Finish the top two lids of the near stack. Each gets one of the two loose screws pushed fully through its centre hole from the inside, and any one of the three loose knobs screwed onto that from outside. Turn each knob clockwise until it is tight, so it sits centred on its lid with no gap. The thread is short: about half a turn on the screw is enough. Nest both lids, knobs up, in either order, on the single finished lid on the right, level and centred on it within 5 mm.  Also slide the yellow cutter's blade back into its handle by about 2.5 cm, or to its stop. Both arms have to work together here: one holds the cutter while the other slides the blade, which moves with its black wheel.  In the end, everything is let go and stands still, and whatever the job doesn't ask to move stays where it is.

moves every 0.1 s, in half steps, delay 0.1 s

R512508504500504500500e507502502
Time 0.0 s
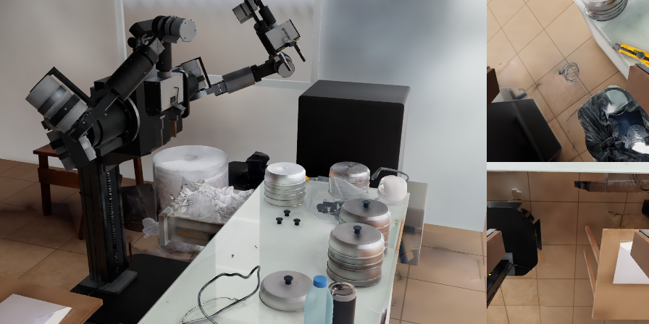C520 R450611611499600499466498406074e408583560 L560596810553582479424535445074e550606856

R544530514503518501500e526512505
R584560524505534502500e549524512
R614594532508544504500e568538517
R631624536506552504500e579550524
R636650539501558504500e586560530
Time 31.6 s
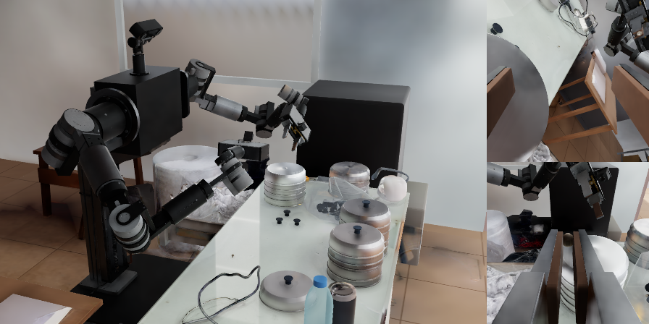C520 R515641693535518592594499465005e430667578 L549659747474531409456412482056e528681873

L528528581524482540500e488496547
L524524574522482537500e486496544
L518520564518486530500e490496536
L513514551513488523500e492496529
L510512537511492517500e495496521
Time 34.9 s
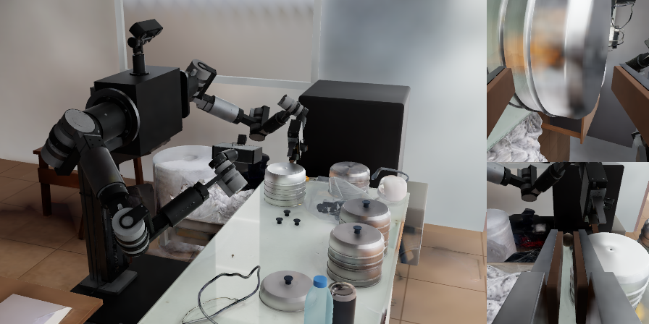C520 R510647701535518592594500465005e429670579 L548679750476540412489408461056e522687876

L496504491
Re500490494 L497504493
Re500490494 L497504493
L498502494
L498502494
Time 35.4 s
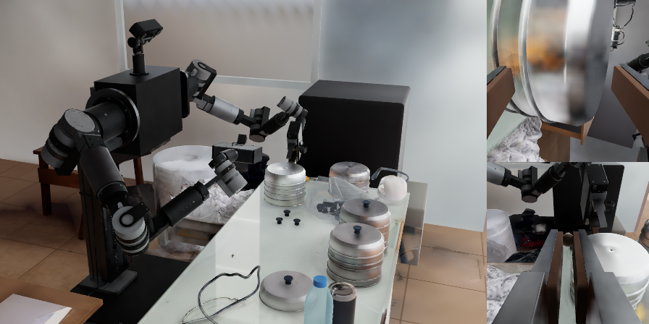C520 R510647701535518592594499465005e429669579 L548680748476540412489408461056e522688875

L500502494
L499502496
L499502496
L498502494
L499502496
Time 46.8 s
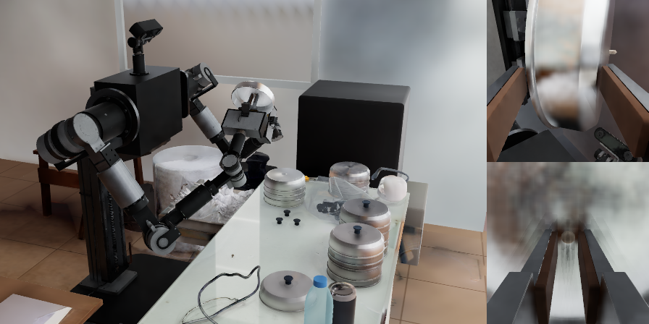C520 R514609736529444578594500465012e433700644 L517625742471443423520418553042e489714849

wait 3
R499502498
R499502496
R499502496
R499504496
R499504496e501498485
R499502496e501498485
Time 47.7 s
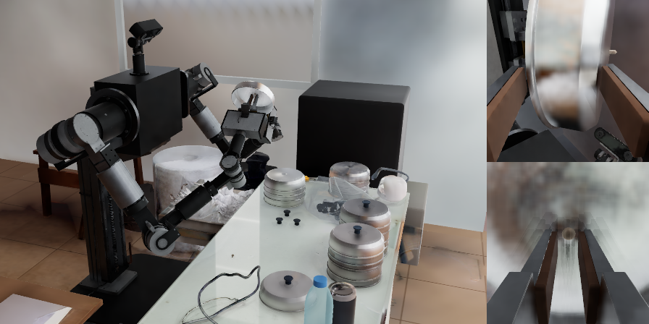C520 R514610735529444577594500465012e433701643 L517625742471443423520418553042e489714849

R499502496
R498502494
R499502496
R499502498500500500488
R499502498500500500488
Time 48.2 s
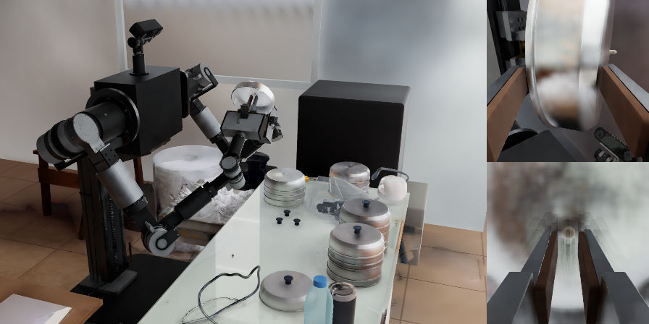C520 R513610734529444578594500465000e433700641 L517625742471443423520418553042e489714849

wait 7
R501498502
R501498504
R501498504
hold
R501498502
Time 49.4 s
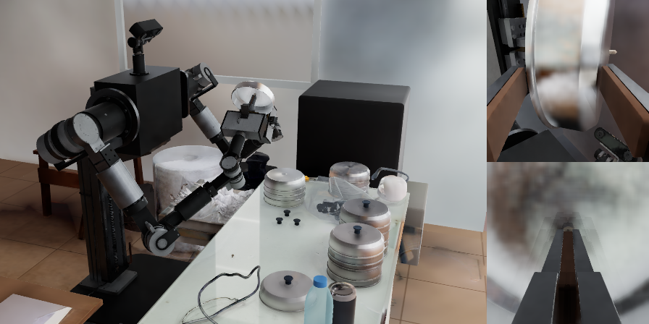C520 R514610735529444578594500465000e433700641 L517625742471443423520418553042e489714849

R501498504
R501498504
hold
R501498502
R501498504
R501498504
hold
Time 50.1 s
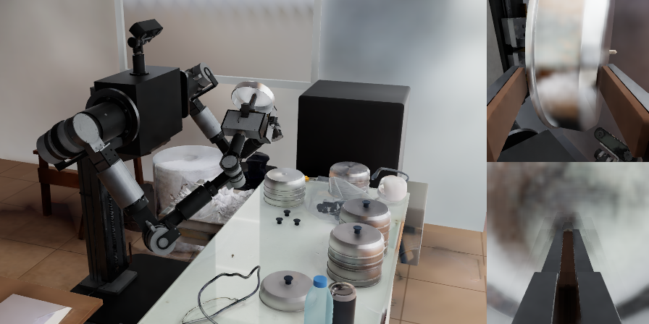C520 R514609735529444578594500465000e434700641 L517625742471443423520418553042e489714849

R501498502
R501498504e505494492
R501498504e505494492
R500500500
hold
hold
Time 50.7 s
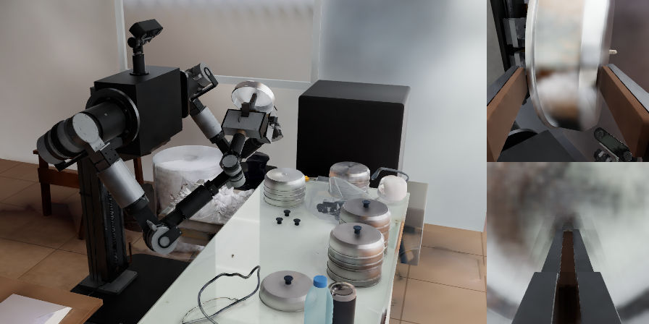C520 R514609735529444578594500465000e432700639 L517625742471443423520418553042e489714849

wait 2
R494512483e487508488
R481536449e462526467
R481542443e456528463
R491522471e478514481
R498506494
hold
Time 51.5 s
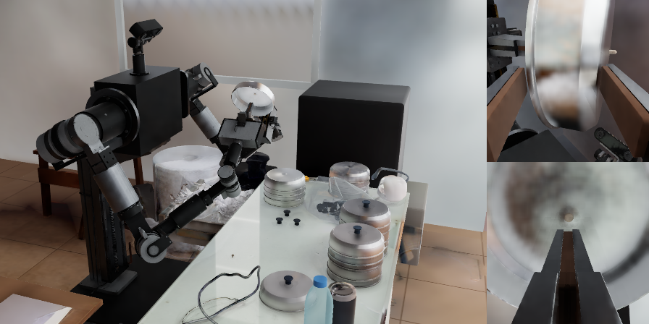C520 R511615727529444578594500465000e429703634 L517625742471443423520418553042e489714849

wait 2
R501510504496498500500e505496490
R504540518482492503500e519482465
R511582530463486505500e534462432
R523628521445484508500e547440403
R542668486431486515500e551416380
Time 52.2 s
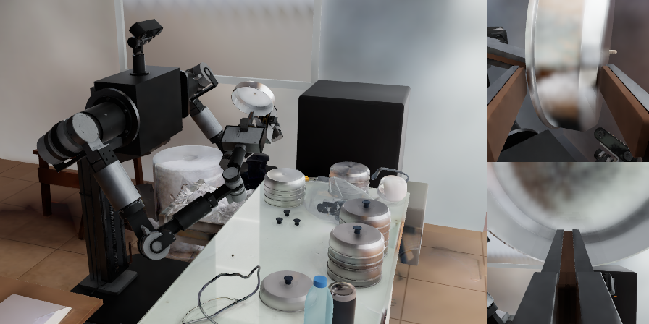C520 R513633732522467592597495475000e434693621 L517625742471443423520418553042e489714849

R566698431419492524500e548390367
R585706355411504531500e539366359
R602690270407518537500e523346357
R603654188409534543500e505334364
R558570301451526523500e495404423
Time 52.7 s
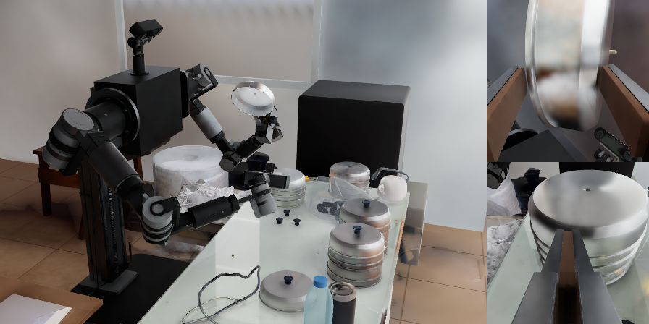C520 R536685681526555580593507465000e441660586 L517625742471443423520418553042e489714849

R544536274457534522500e480404430
R539534148437556538500e464362409
R523502265461538521500e473410444
R498478279470542518500e465422453
R472462190461562527500e445396439
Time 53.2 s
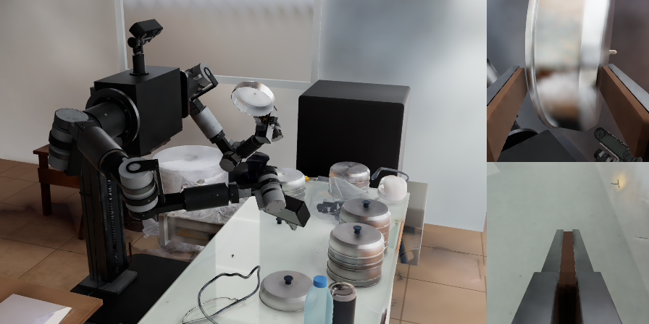C520 R540689610532587537568506427000e434633568 L517625742471443423520418553042e489714849

R455438197466564523500e439398446
R450442282478550515500e451428465
R464462375488528509500e469460480
R485486454495510504500e489484493
R499498492
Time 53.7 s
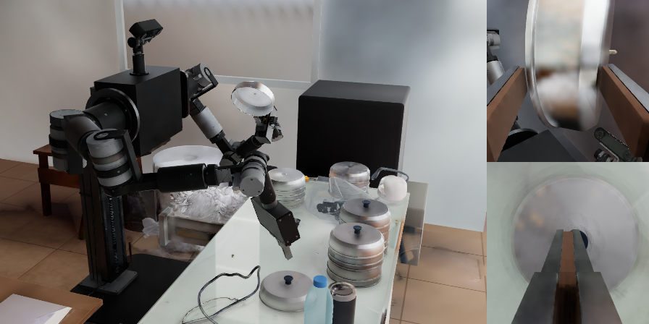C520 R532679570531594514542500409000e425618561 L517625742471443423520418553042e489714850

hold
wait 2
R500498500500500500540 L500502500506498498490
R500500500500500500540 L501502497513498495490
R500500500500500500526 L499502498521498492490
L500500500524498491490
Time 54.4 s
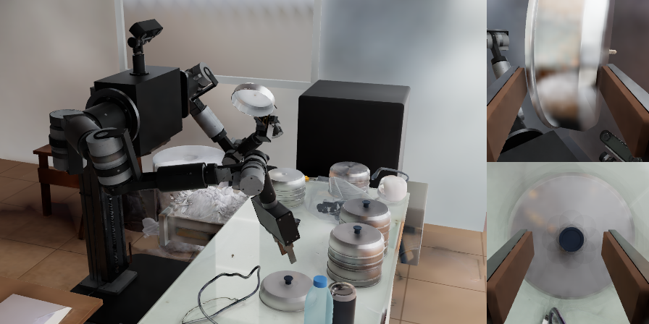C520 R532679570531594514542500409043e425618561 L517625741470454417516411543042e496710855

L500500500526498490490
L500502500526498490490
L500502500527498488490
L500500500527498488490
L507510502521498492490
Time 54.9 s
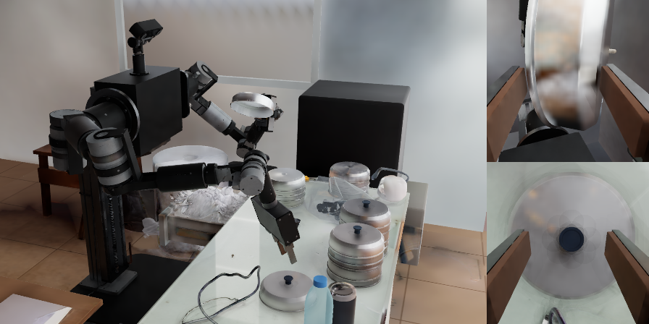C520 R532679570531594514542500409043e425618561 L517626741469478408508402520042e509701865

L514518503513498495490
L518522502509498496490
L518522502509498496490
L516522503511498496490
L514520503509500496490
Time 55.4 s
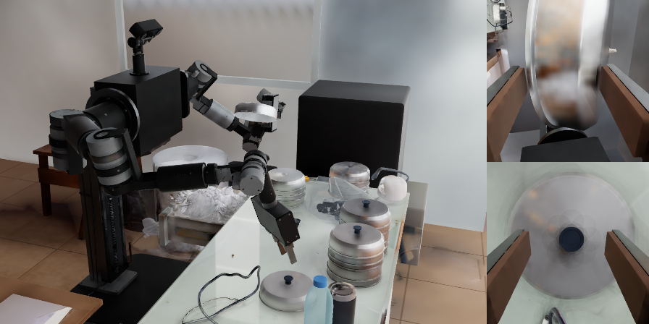C520 R532679570531594514542500409043e425618561 L521632742469488405504401511042e514697868

L516520503507500497490e503498497
L518520502507498497490e501500497
L515520501507498497490
L516522503508500499490
L518522502508500499490
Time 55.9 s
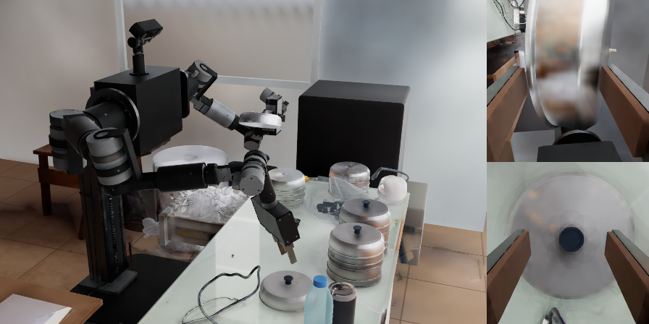C520 R532679570531594514542500409043e425618561 L525638742470497405502400502042e516695869

L518522502509498496490
L516522503509498496490
L511516502
L511516502506500498490
L513520501507500497490
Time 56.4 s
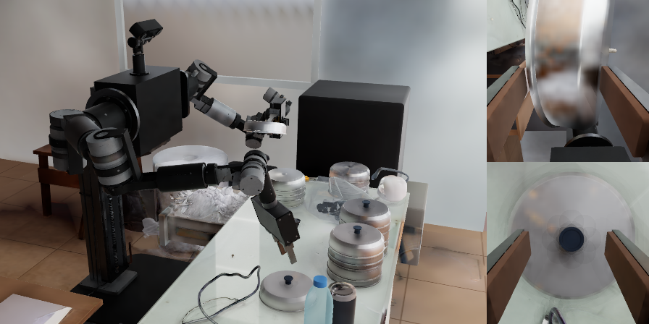C520 R532679570531594514542500409043e425618561 L529643743470504405500400496042e518693871

L518520502507500497490
L518522502507498497490
L516522503507498497490
L516524503509500496490
L518522502509500496490
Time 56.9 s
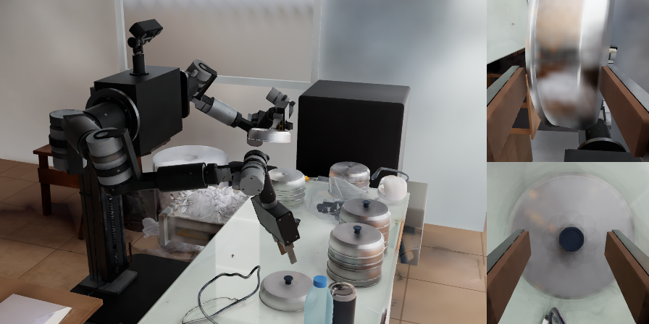C520 R532679570531594514542500409043e425618561 L533649743471512405497401488042e519691872

L511514502e500500496
L511514502506498498490e500502496
L515522501507498497490
L518522502507500497490
L516522503507500497490
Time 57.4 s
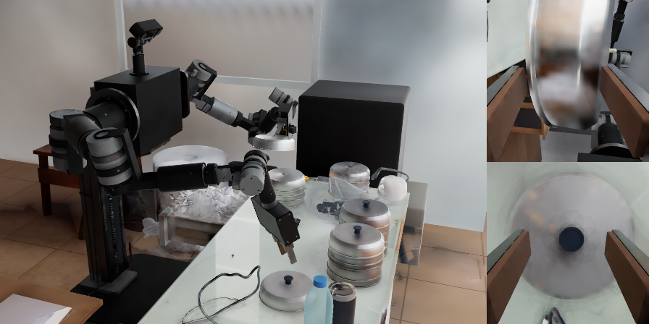C520 R532679570531594514542500409043e425618561 L537655744472520406495402481042e521690871

L516522503507500497490
L516522503507500497490
L518522502507498497490
L513516501506498498490
L511516502506500498490
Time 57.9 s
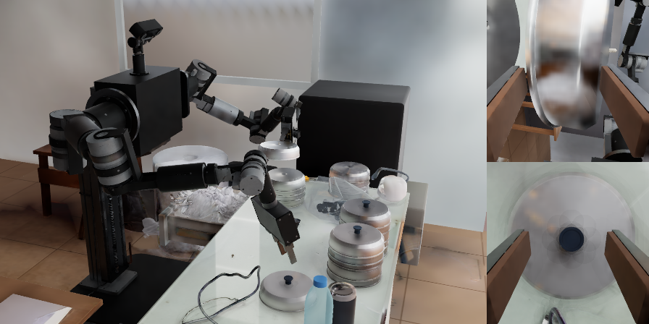C520 R532679570531594514542500409043e425618561 L541660745474526407493404475042e522688872

L513520501507500497490
L513522501507498497490
L513524501507498497490
L516524503508500499490
L516522503508500499490
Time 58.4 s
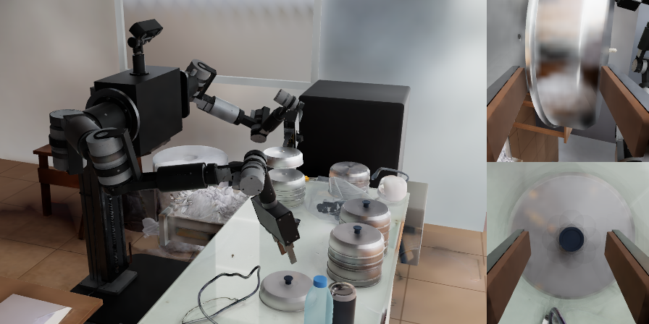C520 R532679570531594514542500409043e425618561 L545667745475534409491406467042e524687872

L513520501506500498490
L509514501504500499490
L504514500
L502518499
L500518500
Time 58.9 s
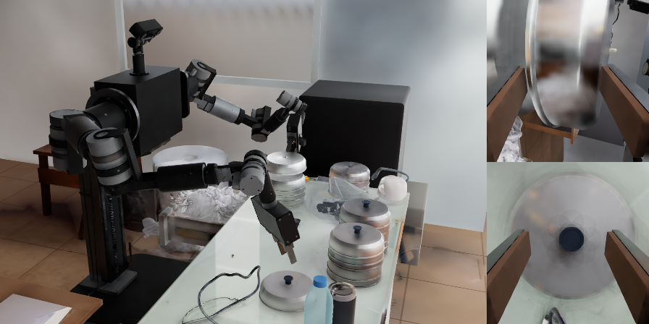C520 R532679570531594514542500409043e425618561 L547672745475537410491407464042e524687872

L500516500
L500516500
L500514500
L500512500
L500510500
